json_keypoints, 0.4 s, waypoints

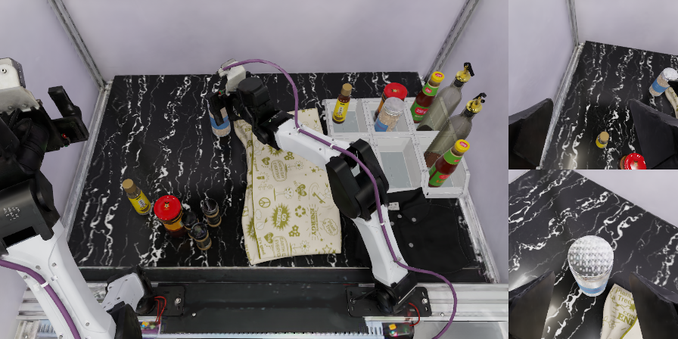R 511 113 171, 74 61 -28, 63 -78 0, 83. L 230 380 462, 96 21 -20, 22 -98 1, 86. Camera -177 6 953, 51 2 -86, 0 -100 -2
{"right": {"points": [421.5, 40.5, 204.8, 478.2, 153.3, 171.2, 543.5, 73.1, 171.3]}, "left": {"points": [114.9, 354.7, 486.5, 241.2, 328.1, 462.7, 218.2, 431.9, 462.1]}}

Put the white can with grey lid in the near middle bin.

{"right": {"points": [452.9, 70.1, 152.2, 509.1, 183.6, 119.3, 575.2, 102.9, 119.1]}, "left": {"points": [115.0, 354.6, 486.7, 241.3, 327.8, 462.9, 218.4, 431.7, 462.3]}}
